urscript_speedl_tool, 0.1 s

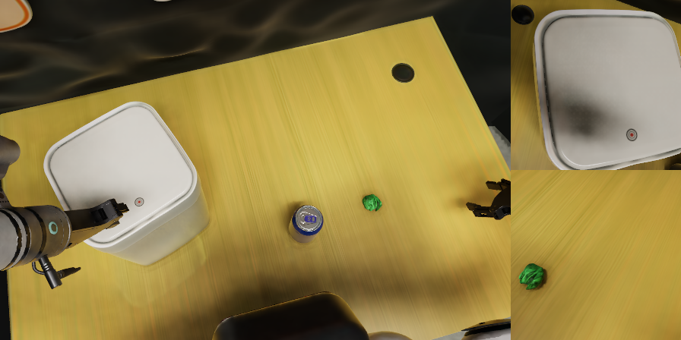R 487 867 251, -36 84 41, 73 -2 69, 64. L -202 579 133, 17 94 30, 85 -29 43, 0. Camera 977, 0 94 34, 100 0 0

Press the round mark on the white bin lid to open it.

speedl(in_tool([0.023, -0.041, 0.041, 0.13, -0.03, -0.22]), a=5) # right
rq_move(0) # right
speedl(in_tool([0.014, -0.003, 0.037, 0.03, -0.04, 0.18]), a=5) # left
rq_move(255) # left
